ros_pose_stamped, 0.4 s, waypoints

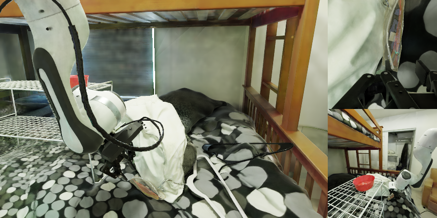R 516 136 77, 44 -5 -90, -88 -24 -42, 43. Camera 222 -485 515, 56 77 -29, 81 -59 -1
pose: {position: {x: 0.5163, y: 0.1358, z: 0.0766}, orientation: {x: -0.763, y: 0.605, z: -0.194, w: 0.122}}
gripper: {position: 0.0433}

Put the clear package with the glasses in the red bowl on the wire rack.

pose: {position: {x: 0.5408, y: 0.1390, z: 0.0292}, orientation: {x: -0.760, y: 0.597, z: -0.215, w: 0.137}}
gripper: {position: 0.0438}
